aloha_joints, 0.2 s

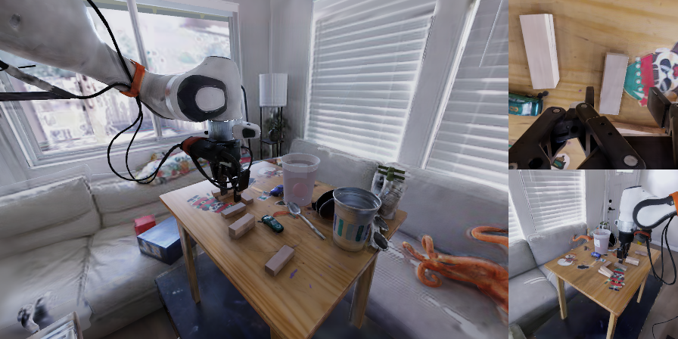R joints 0 -6 5 -124 0 119 3, 514 41 61, 0 0 -100, -5 100 0, 55. Camera 201 -384 356, 64 66 -38, 71 -70 -2
[-0.004, -0.096, 0.083, -2.164, 0.004, 2.070, 0.045, 0.63]

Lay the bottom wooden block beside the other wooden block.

[-0.005, -0.072, 0.083, -2.188, 0.000, 2.117, 0.082, 0.63]
